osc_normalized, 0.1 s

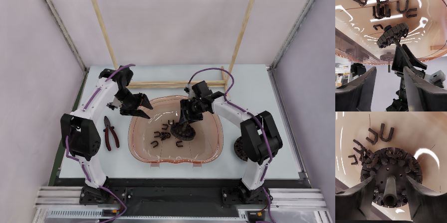R 328 -55 92, 21 53 -82, 30 -83 -46, 49. L 318 114 191, -8 -40 -91, 98 -21 1, 43. Camera -160 -7 976, 52 3 -85, 1 -100 -4

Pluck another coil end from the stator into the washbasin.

[0.000, 0.000, 0.000, 0.000, 0.000, 0.000, -0.07, 0.000, 0.000, 0.000, 0.000, 0.000, 0.000, -0.01]
